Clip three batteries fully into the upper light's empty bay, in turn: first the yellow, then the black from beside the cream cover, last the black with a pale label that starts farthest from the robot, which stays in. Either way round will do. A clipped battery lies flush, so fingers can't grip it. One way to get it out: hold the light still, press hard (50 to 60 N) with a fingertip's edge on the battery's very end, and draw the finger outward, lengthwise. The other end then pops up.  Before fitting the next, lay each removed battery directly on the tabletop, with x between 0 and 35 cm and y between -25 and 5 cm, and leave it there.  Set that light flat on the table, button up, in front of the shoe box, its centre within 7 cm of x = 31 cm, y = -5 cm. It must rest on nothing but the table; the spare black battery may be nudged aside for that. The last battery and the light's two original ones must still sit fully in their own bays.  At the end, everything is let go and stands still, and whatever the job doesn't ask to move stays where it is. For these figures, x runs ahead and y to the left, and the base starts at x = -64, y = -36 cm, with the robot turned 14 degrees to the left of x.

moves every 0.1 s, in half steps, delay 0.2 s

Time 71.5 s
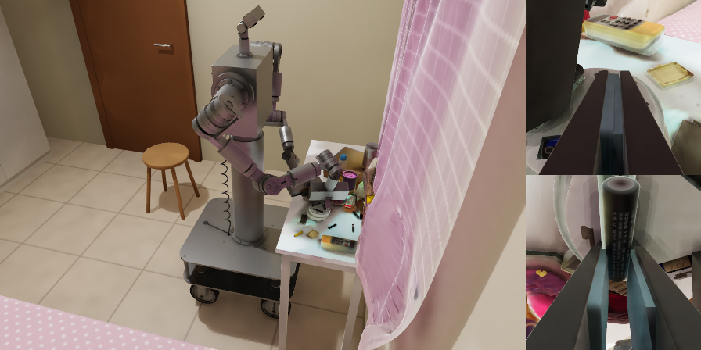C534 R565770591499588547400500498009e506709540 L556768587538531413408501460000e520723708 E500548

L499508502
L499506502
L497506503
R500502500500500500514 L497506503
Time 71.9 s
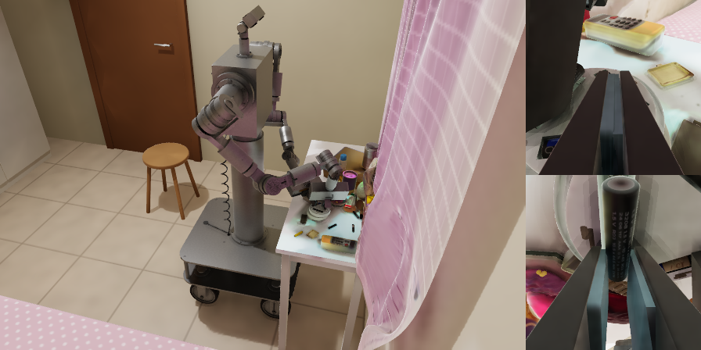C534 R565770591499588547400500498009e506709540 L556768587538531413408501460000e520723708 E500548

R500502500500500500512 L499508504
L499508502
L499506502
L499506502
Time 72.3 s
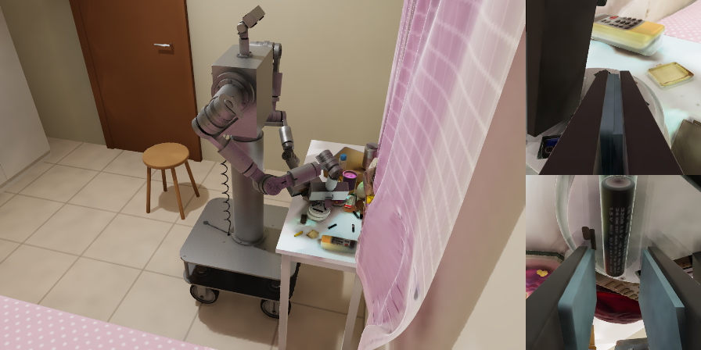C534 R565770591499588547400500498021e506709540 L556768587538531413408501460000e520723708 E500548

L499508502
R504490501500502500500 L499506504
R510478499 L499506502
R515488492501528514500 L499508502
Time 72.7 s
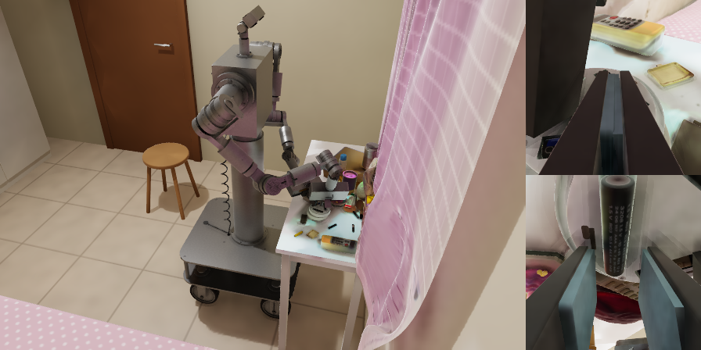C534 R566769591499588547400500499021e506709540 L556768587538531413408501460000e520723708 E500548

R515498488502554526500 L499506502
R513502486503558528500 L497506503
R513502486503558530500 L497508505
R515502484503556530500 L499508504
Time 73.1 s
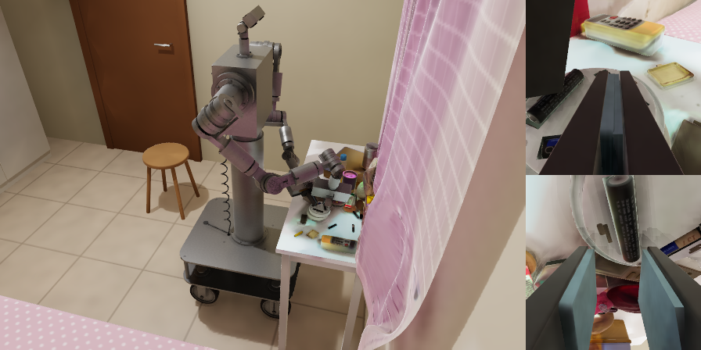C534 R569767589500588548404486526021e507708540 L556768587538531413408501460000e520723708 E500548

R515502486503556528500 L499506502
R512502489502544522500 L499506502
R508502492502532516500 L499508502
R503502497500516508500 L499506502
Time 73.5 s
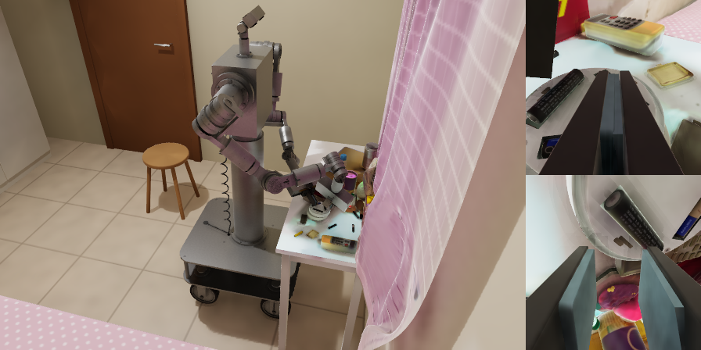C534 R572768586502587550429466562021e508708541 L556768587538531413408501460000e520723708 E500548

L499506504
L499508504
L499508502
L499506502
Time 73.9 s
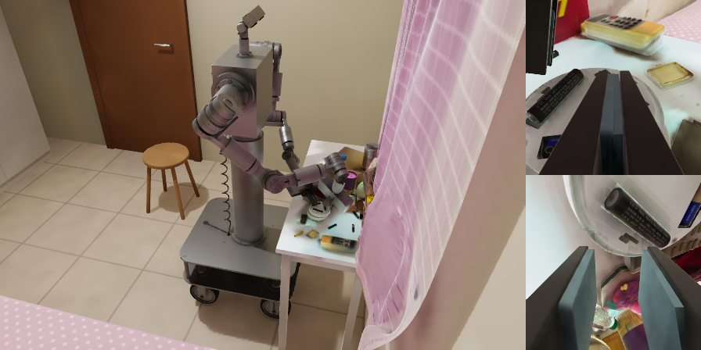C534 R572768585502587550438462569021e508708541 L556768587538531413408501460000e520723708 E500548

L499506502
L499506502
L499506502
L499506502
L497506503
R500506498500500500517 L497508503
R500514498500500500517 L499508504
R498516499500498500505 L499506504
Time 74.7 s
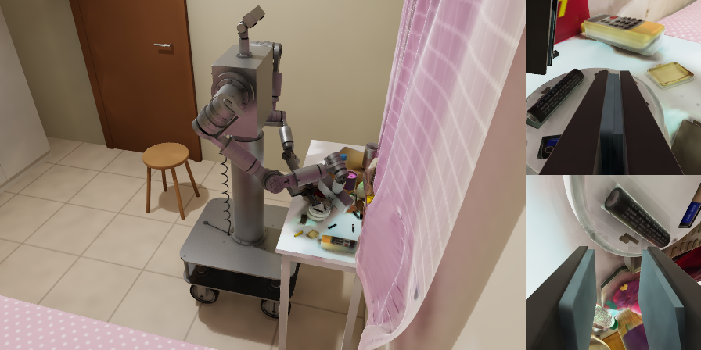C534 R572768585502587550438462569027e508708542 L556768587538531413408501460000e520723708 E500548

R496516499 L499506502
R498514499 L499506502
R500510498 L499508502
R500508500 L499508502
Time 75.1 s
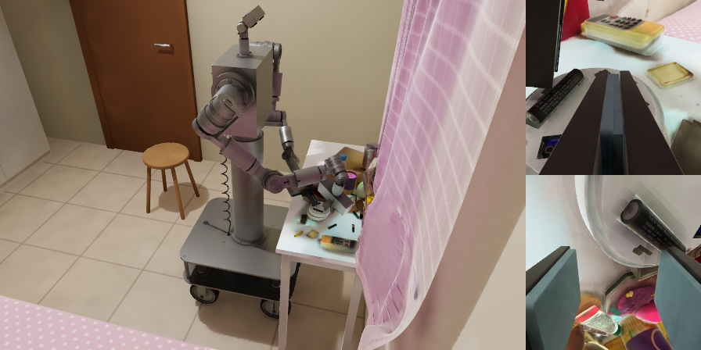C534 R572771585502587550438462569037e508708542 L556768587538531413408501460000e520723708 E500548

R498508500 L499506502
R498508499 L499506502
R500508498e501498489 L499506502
R500506500e501496489 L499506504
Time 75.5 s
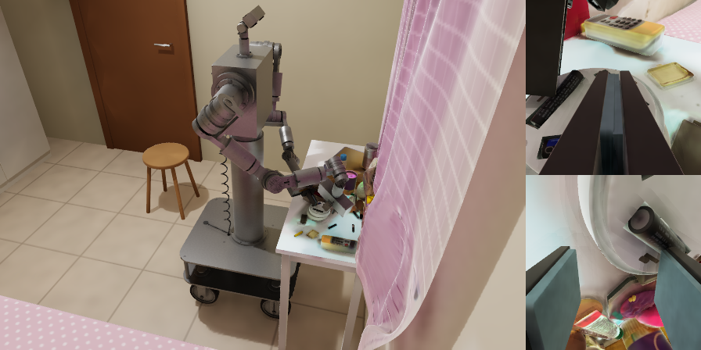C534 R573772585502587550438462569037e508708542 L556768587538531413408501460000e520723708 E500548

R500504498 L499508504
R500494498 L497508503
R498486499 L497506503
R499490488 L499506502
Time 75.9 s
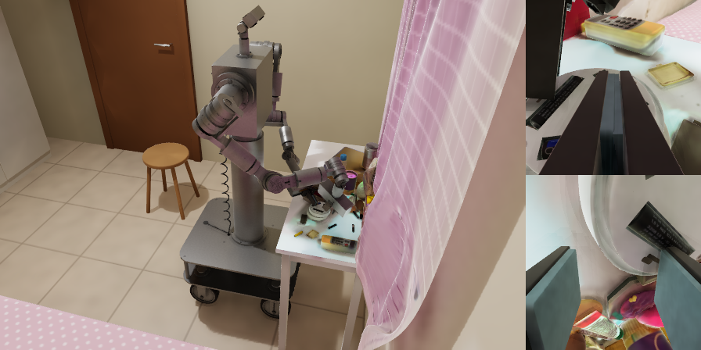C534 R573772585502587550437462568037e508707540 L556768587538531413408501460000e520723708 E500548

R501492479 L499506502
R501496479 L499506502
R499500482 L499508502
R499500490 L499508502
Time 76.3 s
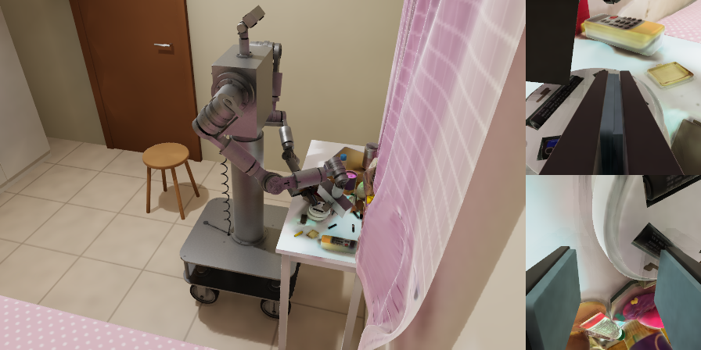C534 R572771582502587549438462569037e508707539 L556768587538531413408501460000e520723708 E500548

L499506502
L499506504
L499506504
L499506502
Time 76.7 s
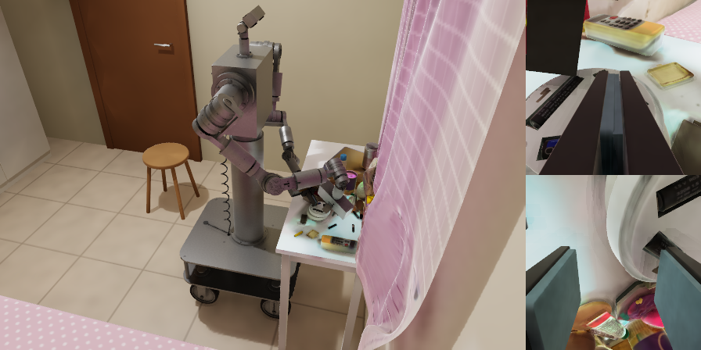C534 R572771580502587549438463569037e508707538 L556768587538531413408501460000e520723708 E500548

L499508502
L499508502
L499506502
L499506502
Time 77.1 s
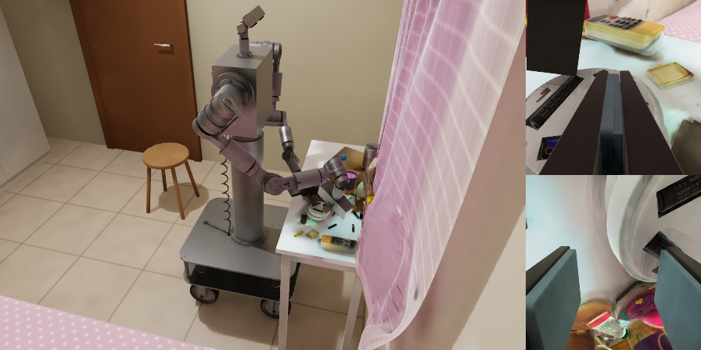C534 R572771580502587549438463569037e508707538 L556768587538531413408501460000e520723708 E500548

L497506505
R500504500 L499506504
R502506501 L499508502
R500506502 L499508502
R500506502 L499506502
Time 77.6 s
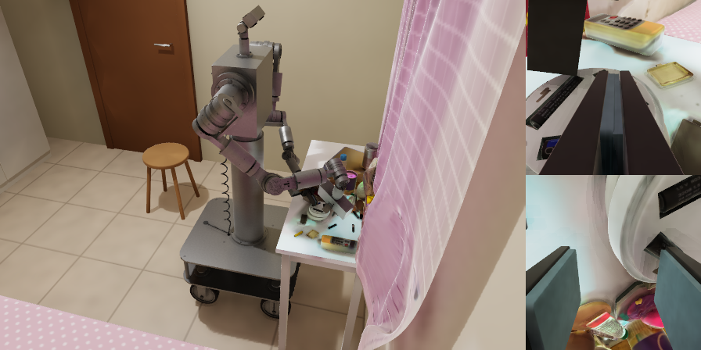C534 R572771580502587549438463569037e508707538 L556768587538531413408501460000e520723708 E500548

R500506500 L499506502
R500506500 L499506502
R501508498 L499506502
R500508494 L499508504
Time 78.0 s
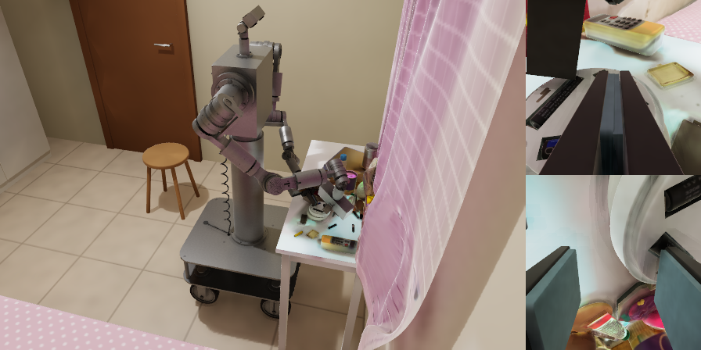C534 R572772580502587549438463569037e508707538 L556768587538531413408501460000e520723708 E500548

R500506494 L499508504
R500506494 L499506502
R500508492 L499506502
R502508491 L499508502
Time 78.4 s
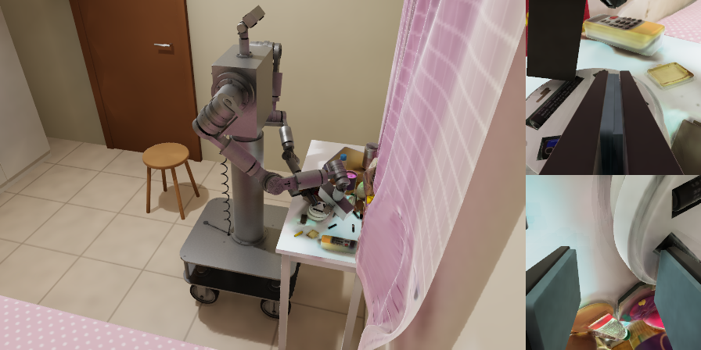C534 R572772580502586550438462568037e508707538 L556768587538531413408501460000e520723708 E500548

R500506492 L499506502
R499506490 L497506503
R501506489 L497506503
R499506490 L499506502
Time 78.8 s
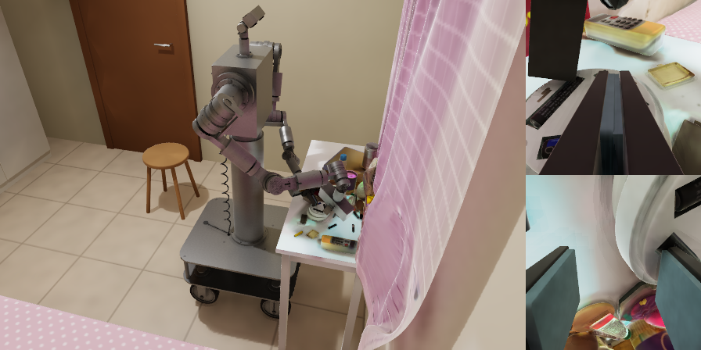C534 R573773580502586551438461568038e509707538 L556768587538531413408501460000e520723708 E500548

R500506492 L499508502
R500504494 L497508503
R501504496 L497506503
R501504496 L499506502
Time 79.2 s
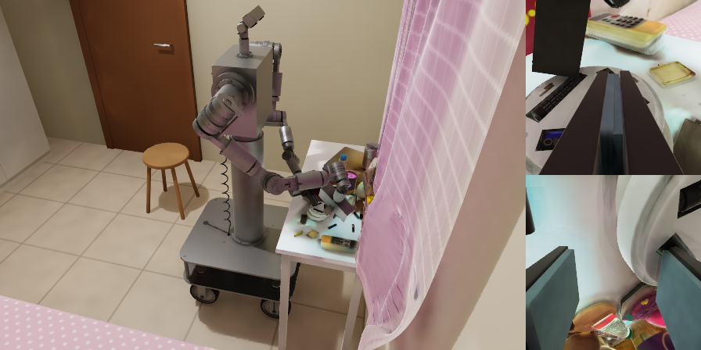C534 R573773579502586551438461568039e509706537 L556768587538531413408501460000e520723708 E500548

R499504496 L499506502
R501504496 L497506503
R500504494 L497506503
R499504494 L499506502
R499504496 L499506502
R501504496 L497506503
